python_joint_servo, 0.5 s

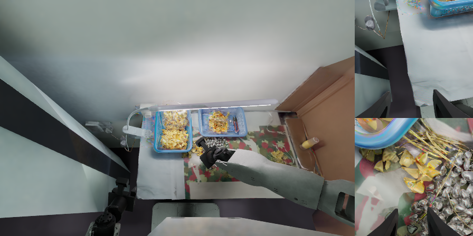R joints -22 -38 76 87 -55 -36 -18, 397 -80 61, 27 24 -93, 65 -76 -1, 34. L joints -50 10 5 -113 3 23 10, 230 274 152, 63 -11 -77, -16 -99 0, 49. Torso joints -45. Base. Head 0 63. Camera 160 61 980, 45 0 -89, 1 -100 0
right.servo_j([-0.389, -0.668, 1.335, 1.514, -0.968, -0.628, -0.311])
right.gripper.move(0.034)
left.servo_j([-0.869, 0.175, 0.081, -1.975, 0.049, 0.406, 0.167])
left.gripper.move(0.049)
torso.move(-0.045)
base.move(0.000, 0.000, 0.000)
head.move(0.000, 1.101)

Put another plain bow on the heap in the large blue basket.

right.servo_j([-0.397, -0.661, 1.336, 1.495, -0.963, -0.628, -0.307])
right.gripper.move(0.033)
head.move(0.000, 1.102)
